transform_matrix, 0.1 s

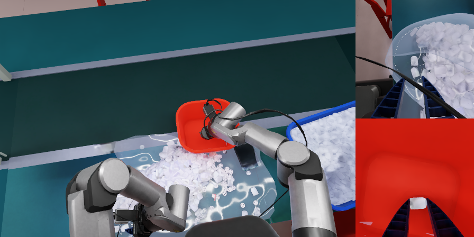R 525 -167 11, 27 5 -96, 18 -98 0, 30. L 205 212 94, 1 64 -77, 99 -9 -7, 30. Camera 120 49 1102, 42 -7 -91, -17 -99 0
right matrix: 0.948 0.176 0.266 0.525 0.169 -0.984 0.050 -0.167 0.270 -0.002 -0.963 0.011; gripper: 0.030
left matrix: 0.112 0.994 0.007 0.205 0.763 -0.090 0.640 0.212 0.636 -0.066 -0.769 0.094; gripper: 0.030

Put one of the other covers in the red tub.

right matrix: 0.947 0.173 0.271 0.526 0.166 -0.985 0.050 -0.167 0.276 -0.003 -0.961 0.010; gripper: 0.024
left matrix: 0.113 0.994 0.007 0.205 0.762 -0.091 0.641 0.213 0.637 -0.067 -0.768 0.094
